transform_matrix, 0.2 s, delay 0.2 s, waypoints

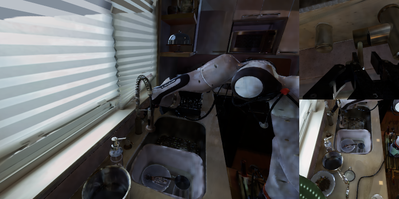R 713 -248 378, 57 -10 -81, 18 98 1, 29. Camera 322 528 836, 40 -84 -37, -90 -43 0
matrix: -0.798 0.183 0.573 0.713 0.155 0.983 -0.097 -0.248 -0.582 0.011 -0.813 0.378; gripper: 0.029

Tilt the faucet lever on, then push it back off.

matrix: -0.792 0.193 0.579 0.715 0.157 0.981 -0.112 -0.241 -0.590 0.002 -0.807 0.378; gripper: 0.028
